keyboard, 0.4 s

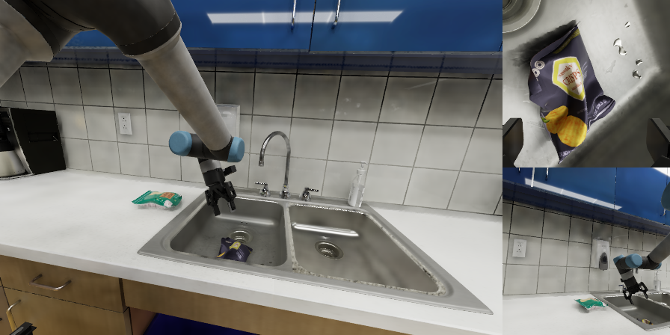R -76 310 581, 37 87 -32, 67 -49 -55, 85. Camera 350, 1 23 97, 100 -6 0

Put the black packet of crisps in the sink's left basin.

-
